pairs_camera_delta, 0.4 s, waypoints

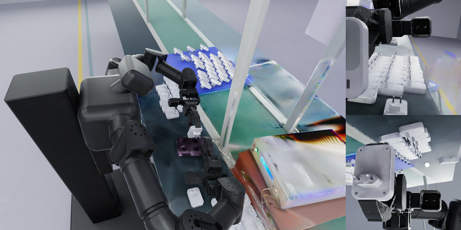R 151 129 1005, -10 -60 79, 13 -80 -59, 40. L 115 87 1060, 19 82 -54, -17 56 81, 82. Camera 1002, 0 -72 -70

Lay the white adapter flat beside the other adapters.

R: position x=+1 y=-9 z=-24 rotation rx=+5.4 ry=-0.8 rz=+1.8 grip=+1 | L: position x=+9 y=-6 z=-15 rotation rx=-12.8 ry=-1.4 rz=-1.7 grip=-12
